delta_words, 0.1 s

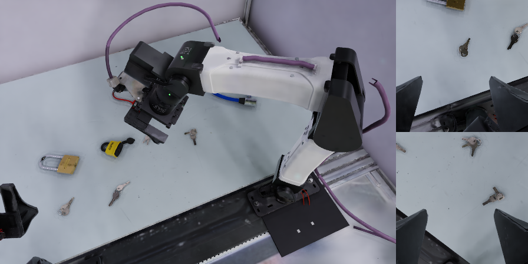R -97 534 341, -44 88 17, 37 0 93, 85. L -395 517 123, -3 71 70, 100 -1 5, 85. Camera 700, -1 86 51, 100 1 0

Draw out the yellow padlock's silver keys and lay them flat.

R right 2 up 5 away 2 tipaway 1 tipleft 1 open 1 L right 0 open 1
